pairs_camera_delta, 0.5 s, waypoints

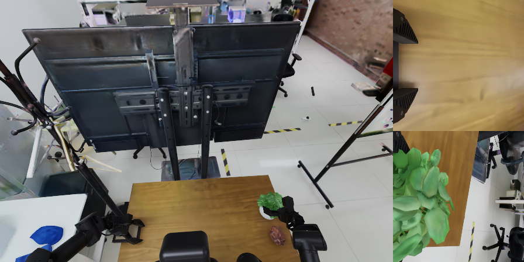R 461 452 1166, -24 -5 97, 95 -23 22, 101. L -329 618 1118, 60 55 58, 3 71 -70, 72. Camera 1243, 0 -70 -71

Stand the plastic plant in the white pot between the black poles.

R: position x=+0 y=-3 z=-3 rotation rx=+0.2 ry=+0.2 rz=-0.3 grip=-35 | L: grip=-1
